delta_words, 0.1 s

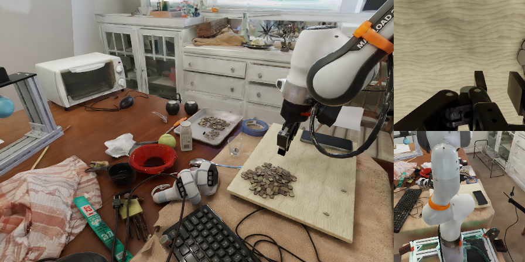R 264 409 581, -3 100 5, -61 2 -79, 27. Camera 501, 0 51 86, 100 0 0

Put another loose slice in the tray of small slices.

R right 39 up 8 near 39 tipaway 0 open 1
